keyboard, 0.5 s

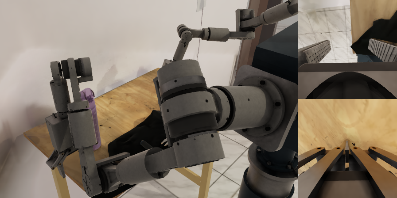R 53 733 1105, -31 95 -3, 95 31 9, 0. L -218 640 603, 1 100 -1, 72 0 70, 81. Camera 750, 0 55 84, 100 0 0

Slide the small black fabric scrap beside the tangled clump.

R> d28 r1 w2
